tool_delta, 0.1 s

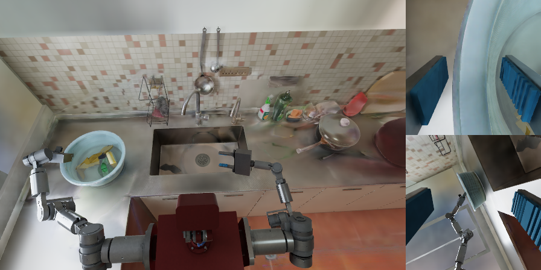R 113 1067 561, -94 21 27, 8 89 -44, 74. L -786 1095 598, -8 83 55, 99 11 -2, 48. Camera 1413, 1 83 56, 100 -1 0

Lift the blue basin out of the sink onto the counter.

R500500500500500500499 L498486501503502503497
